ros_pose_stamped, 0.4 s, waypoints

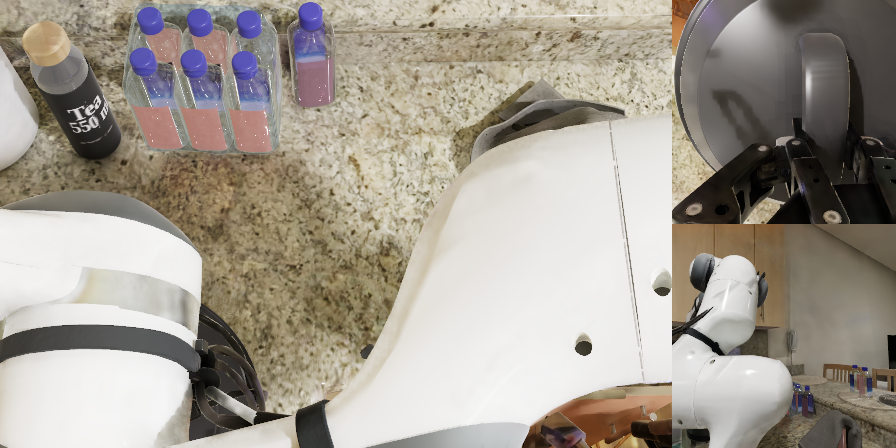R 650 -167 298, -1 0 -100, 94 33 -1, 29. Camera 452 -14 967, -3 -42 -91, -100 7 0
pose: {position: {x: 0.6496, y: -0.1675, z: 0.2982}, orientation: {x: -0.579, y: -0.816, z: 0.005, w: 0.002}}
gripper: {position: 0.0293}

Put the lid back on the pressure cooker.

pose: {position: {x: 0.6588, y: -0.1741, z: 0.3087}, orientation: {x: -0.585, y: -0.811, z: 0.004, w: 0.003}}
gripper: {position: 0.0000}
